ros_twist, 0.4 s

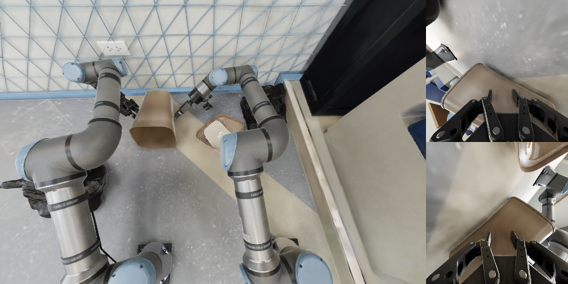R 664 201 78, -55 74 -37, -67 -13 73, 52. L 660 400 77, -49 -67 -55, 79 -8 -61, 53. Camera 179 39 823, 40 -3 -92, -3 -100 2

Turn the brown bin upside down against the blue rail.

right_twist: {linear: {x: 0.000, y: 0.014, z: -0.004}, angular: {x: 0.00, y: 0.00, z: 0.00}}
right_gripper: {position: 0.053}
left_twist: {linear: {x: -0.001, y: -0.013, z: -0.002}, angular: {x: 0.00, y: 0.00, z: 0.00}}
left_gripper: {position: 0.053}
